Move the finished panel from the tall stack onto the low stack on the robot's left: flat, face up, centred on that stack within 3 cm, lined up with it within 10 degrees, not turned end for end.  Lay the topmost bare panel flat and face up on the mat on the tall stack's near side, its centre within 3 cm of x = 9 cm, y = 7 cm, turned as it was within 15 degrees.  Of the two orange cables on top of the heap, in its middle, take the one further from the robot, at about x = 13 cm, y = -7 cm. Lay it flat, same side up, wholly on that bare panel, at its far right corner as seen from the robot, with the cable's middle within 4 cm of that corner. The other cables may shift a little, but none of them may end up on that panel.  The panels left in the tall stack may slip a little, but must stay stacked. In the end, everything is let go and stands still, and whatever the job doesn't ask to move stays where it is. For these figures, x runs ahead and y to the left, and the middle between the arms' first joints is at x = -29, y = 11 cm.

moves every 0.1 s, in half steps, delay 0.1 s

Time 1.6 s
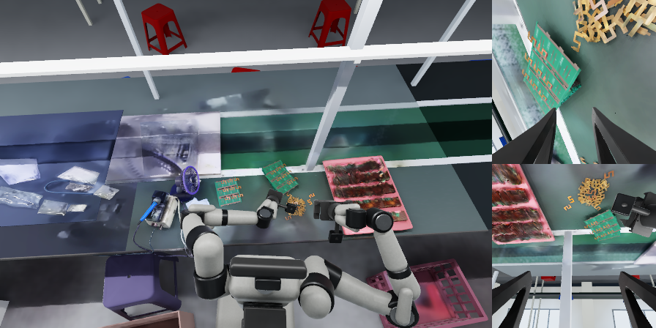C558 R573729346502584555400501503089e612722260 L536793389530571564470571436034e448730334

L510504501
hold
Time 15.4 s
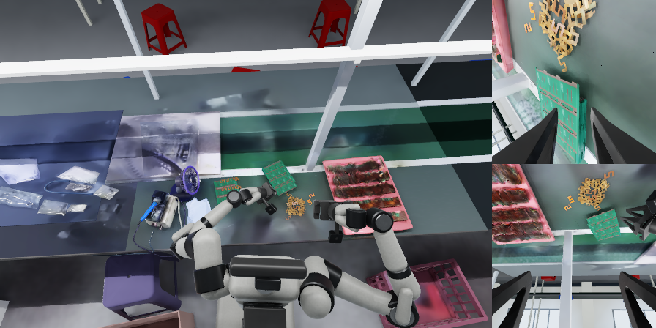C558 R573729346502584555400501503089e612722260 L532797392564570530436571470034e436751316

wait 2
L504506502505500492500
L508514503507500487500
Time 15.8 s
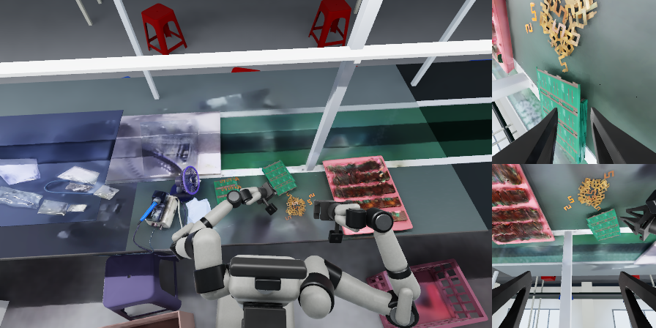C558 R573729346502584555400501503089e612722260 L533796392567568531439573471034e436751316

L510536503512500477500
L511546507515498469500
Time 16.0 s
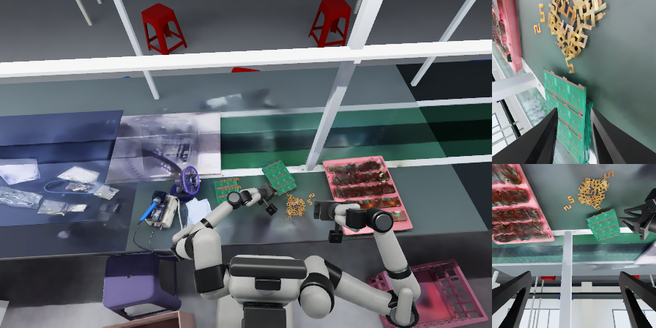C558 R573729346502584555400501503089e612722260 L535798393572561534445580475034e437753314

L517544508512498473500
L524534506508500479500
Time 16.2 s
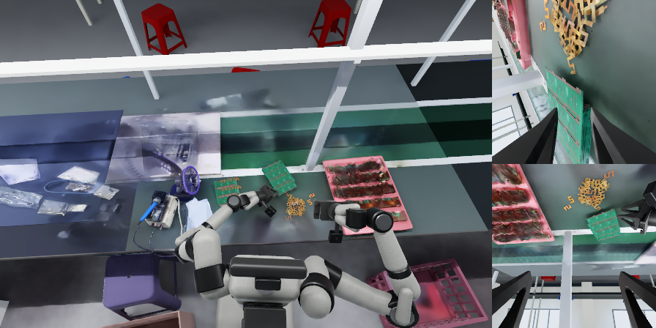C558 R573729346502584555400501503089e612722260 L536804393578550537455587478034e441757313

L531514511505500488500
L528504519
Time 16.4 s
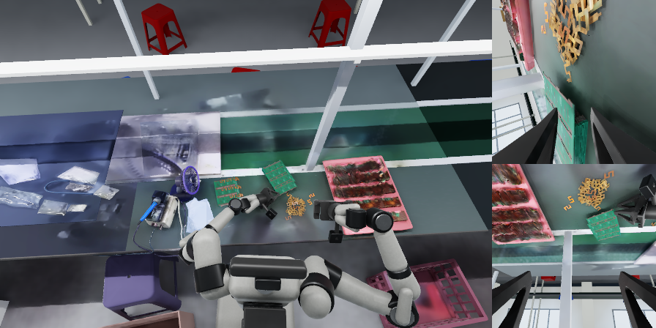C558 R573729346502584555400501503089e612722260 L539805394580547538458588479034e445758313

L525500514
L517500514
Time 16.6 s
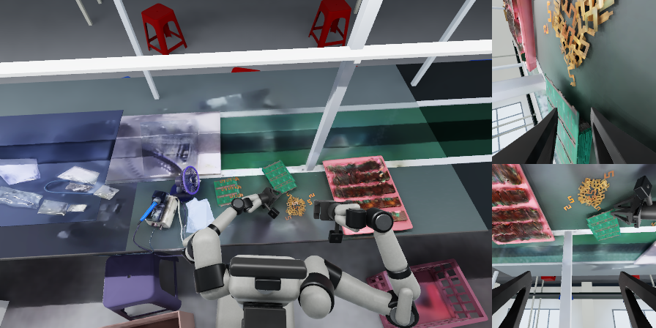C558 R573729346502584555400501503089e612722260 L542804396580546538459589479034e447759314

L507500507504502496500
L504496502507502491500
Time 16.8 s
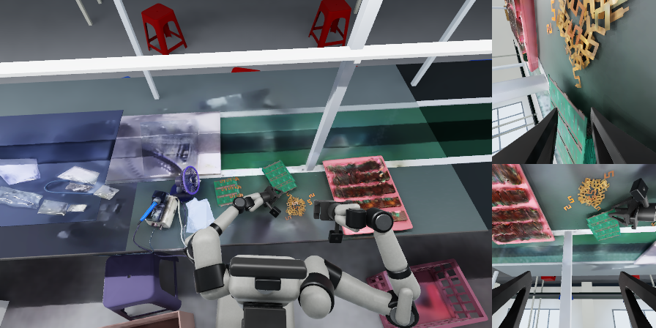C558 R573729346502584555400501503089e612722260 L543804396581543539461590481034e448759315

L500494500510500481486
L496492502512500475486
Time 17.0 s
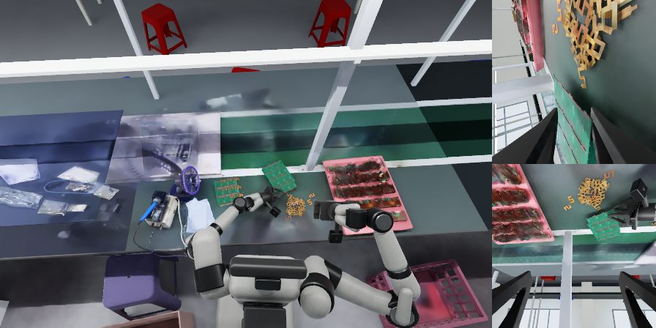C558 R573729346502584555400501503089e612722260 L543801397585534541469594485023e448759314

L496498496512502475481
L496498496512502475490
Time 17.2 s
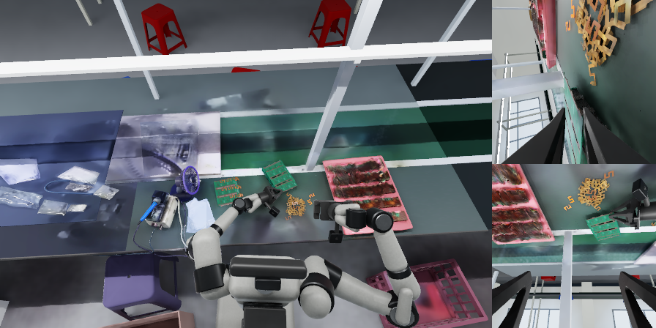C558 R573729346502584555400501503089e612722260 L542801397587527542476596488013e449760314

L498490498510500481488
L500488498507500487495
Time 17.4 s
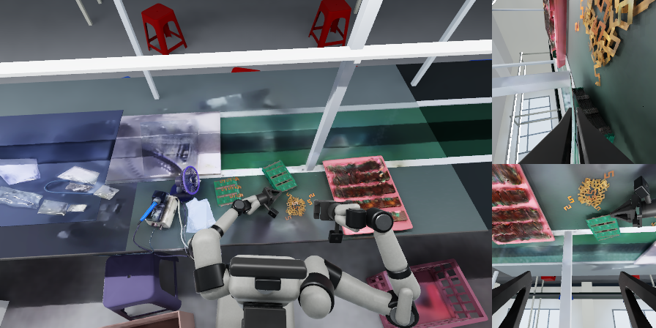C558 R573729346502584555400501503089e612722260 L542800397589517543484599493002e451761313

L500480498505500494500
L500470500
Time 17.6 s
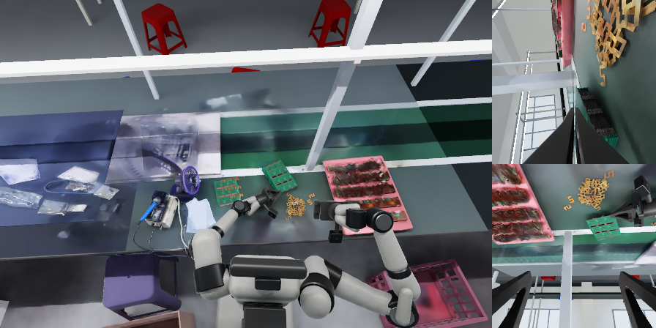C558 R573729346502584555400501503089e612722260 L543797396589514543487599494001e450761313

L498480502
L496500502e503506492
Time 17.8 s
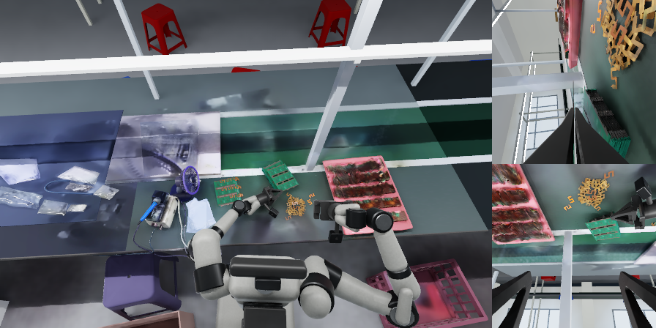C558 R573729346502584555400501503089e612722260 L543794396589513543488599495001e450761312

L496508502e505506494
L498508500
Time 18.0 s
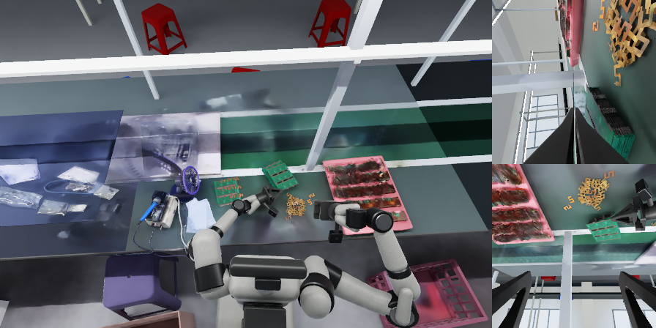C558 R573729346502584555400501503089e612722260 L541795397589514544487599494001e450762312

L504504496
L502504496
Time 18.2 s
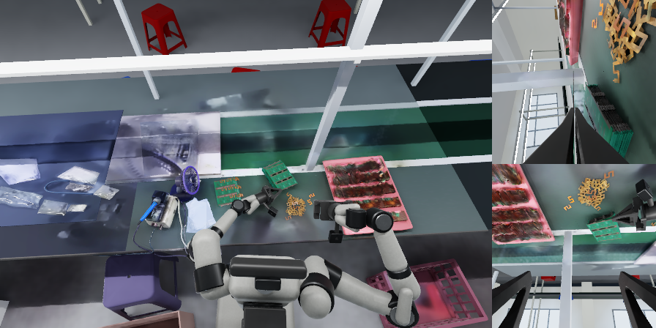C558 R573729346502584555400501503089e612722260 L542795397589514544487599494001e450762312

L502504496
L502502498
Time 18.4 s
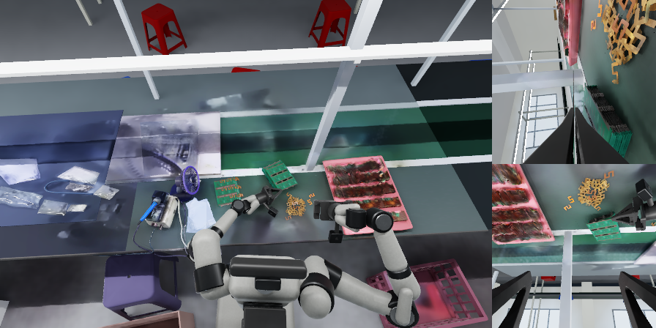C558 R573729346502584555400501503089e612722260 L542795397589515543486599494001e450762312

hold
hold
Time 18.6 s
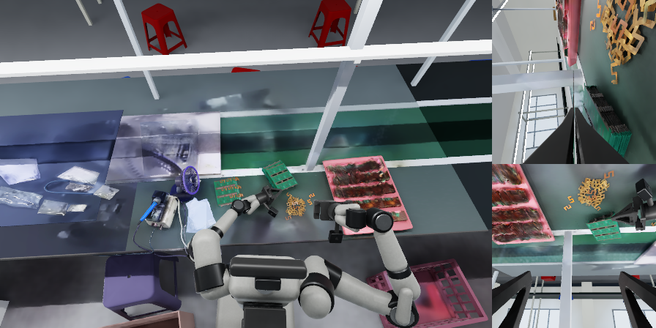C558 R573729346502584555400501503089e612722260 L542795396589515543486599494001e450762311

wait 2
L489500483498502500500
L477500466
L452506433498504500500
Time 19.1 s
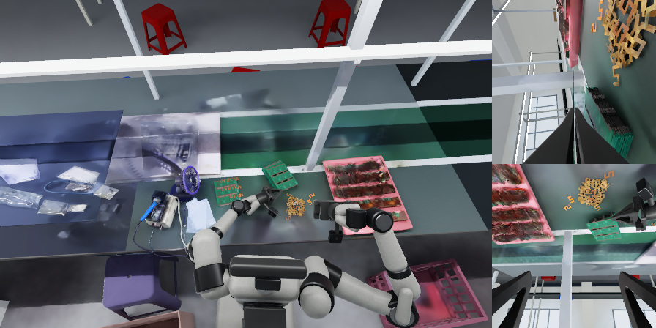C558 R573729346502584555400501503089e612722260 L540793392590514542487599495001e446762308

L438514406496504502500
L429516391496504502500
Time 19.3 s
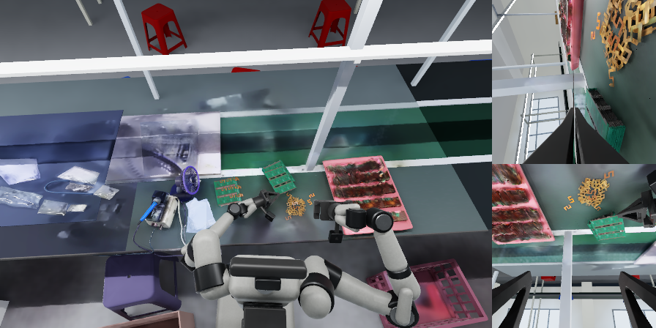C558 R573729346502584555400501503089e612722260 L535794386590514540486599495001e440762303

L427514391496504502500
L429514395494504503500
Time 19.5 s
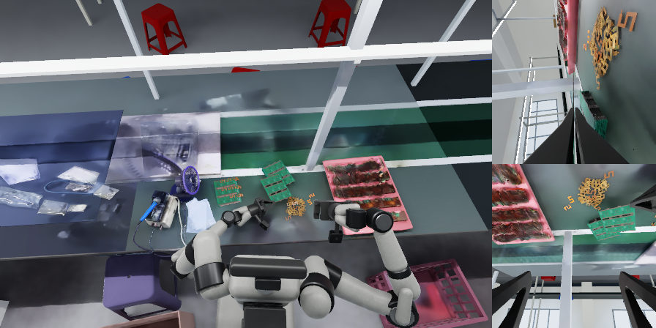C558 R573729346502584555400501503089e612722260 L527795372591516538485599494001e429759295

L433516400493504505500e430466429
L448532425491502513500e452474448
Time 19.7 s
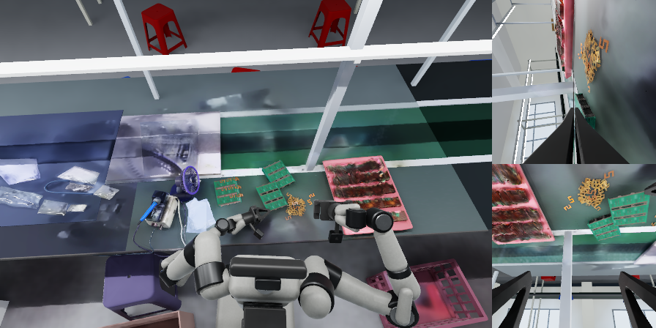C558 R573729346502584555400501503089e612722260 L523796365591518537483598493001e425756290

L462548448490502519500
L480540474492502517500
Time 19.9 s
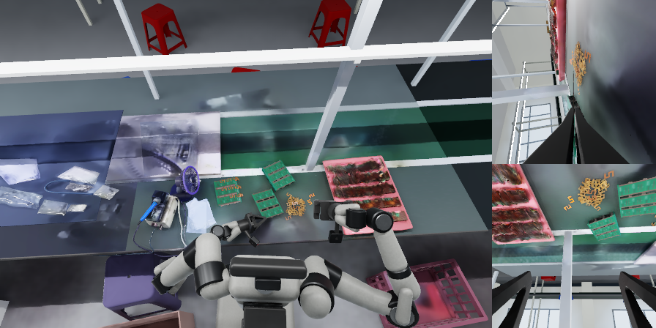C558 R573729346502584555400501503089e612722260 L519801359590525535477597489001e421754286

L493522493495500510500
L498516500497498508514
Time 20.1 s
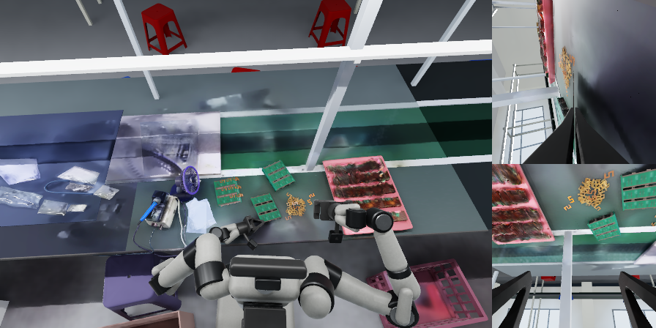C558 R573729346502584555400501503089e612722260 L518803358589529534473596488001e421754286

L496516500497498510508
L494518499495500516508
